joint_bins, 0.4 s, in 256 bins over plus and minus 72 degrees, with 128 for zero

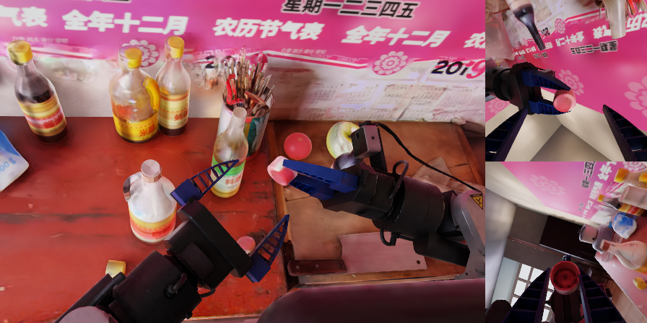R joints -4 -13 6 -107 70 -65 78, 324 37 294, 25 95 19, 32 10 -94, 37. L joints 30 30 -8 -132 126 33 35, 295 80 282, 67 -73 11, 66 67 33, 102. Camera 9 218 825, 52 -19 -83, -10 -98 16

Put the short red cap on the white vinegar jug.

128 128 128 128 128 128 128 0 128 128 128 127 128 128 126 255
